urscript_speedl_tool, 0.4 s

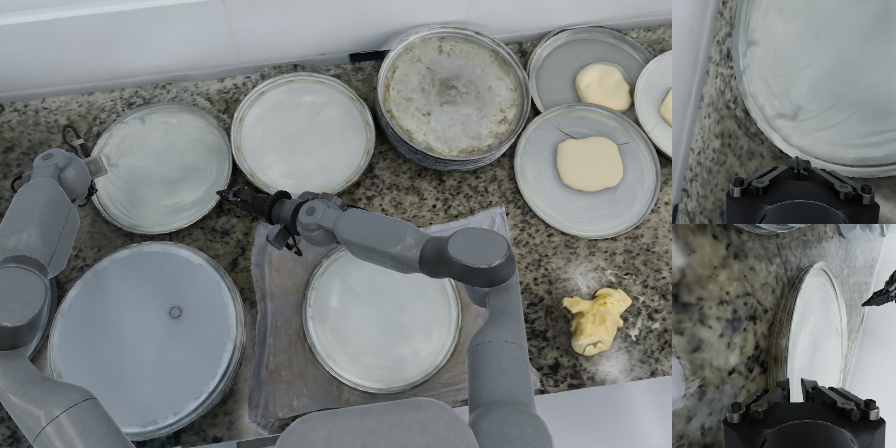R -265 1236 498, -77 50 39, -45 -87 22, 15. L -567 1209 536, -21 87 44, 38 49 -79, 0. Camera 1284, 0 95 33, 100 0 0

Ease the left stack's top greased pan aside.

speedl(in_tool([-0.001, -0.005, 0.007, 0.01, 0.00, -0.01]), a=5) # right
rq_move(217) # right
speedl(in_tool([0.000, 0.000, 0.000, 0.00, 0.00, 0.00]), a=5) # left
rq_move(255) # left
